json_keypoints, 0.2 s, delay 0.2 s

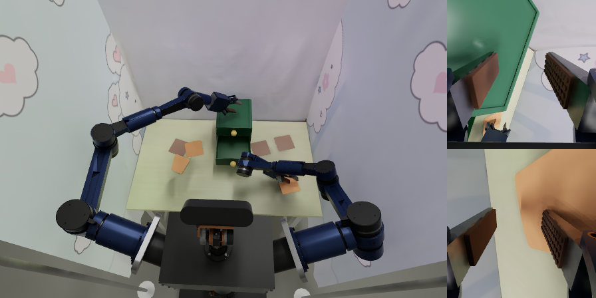R 402 -354 33, -5 -77 -64, 4 64 -77, 45. L 677 -47 287, 38 -66 -65, 32 -56 76, 45. Camera -187 -29 1282, 52 3 -85, 4 -100 -1
{"right": {"points": [407.2, -261.6, 110.2, 400.2, -374.4, 58.4, 403.1, -332.7, 8.2]}, "left": {"points": [631.3, 32.6, 364.4, 687.3, -65.3, 311.8, 666.5, -28.5, 261.9]}}

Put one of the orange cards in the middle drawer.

{"right": {"points": [390.5, -258.0, 110.1, 378.9, -370.5, 58.4, 383.4, -329.1, 8.3]}, "left": {"points": [631.4, 32.5, 364.4, 687.2, -65.1, 311.5, 666.7, -28.6, 262.1]}}
